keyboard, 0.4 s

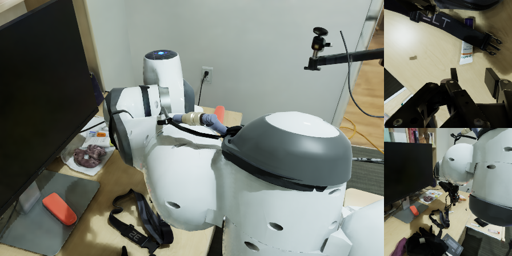R -59 681 647, 1 100 0, -58 1 81, 40. Camera 779, 0 64 77, 100 0 0

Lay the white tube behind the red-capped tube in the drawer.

> a2 f61 w2
